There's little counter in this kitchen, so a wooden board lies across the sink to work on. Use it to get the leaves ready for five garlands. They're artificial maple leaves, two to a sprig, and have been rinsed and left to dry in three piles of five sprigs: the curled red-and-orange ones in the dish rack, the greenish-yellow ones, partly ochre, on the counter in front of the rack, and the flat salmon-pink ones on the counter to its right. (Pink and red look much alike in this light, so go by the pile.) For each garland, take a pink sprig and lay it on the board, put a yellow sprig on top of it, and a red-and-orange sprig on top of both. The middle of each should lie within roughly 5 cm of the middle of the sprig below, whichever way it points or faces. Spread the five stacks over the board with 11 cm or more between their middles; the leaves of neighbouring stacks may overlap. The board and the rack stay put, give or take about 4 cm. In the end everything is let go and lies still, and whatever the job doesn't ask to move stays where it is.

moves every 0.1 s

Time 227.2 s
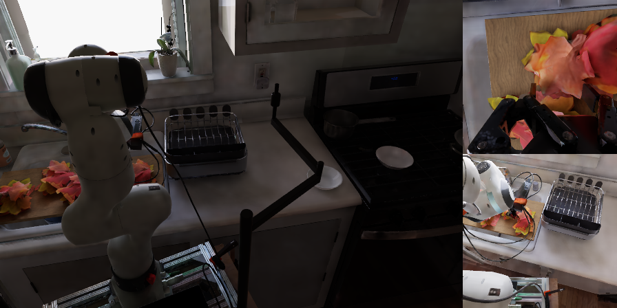C538 R406712499513596524518521404067e432576400

R494464489500501500500
R486455485499509503500
R479451482498516506500
R471452482497527509520
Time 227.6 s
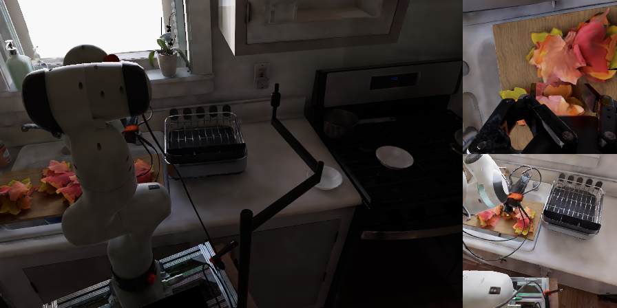C538 R403701497512596524507523403068e435576391

R465454484496535511520
R458458487495542512518
R454461489494546513509
R449464491494549513500
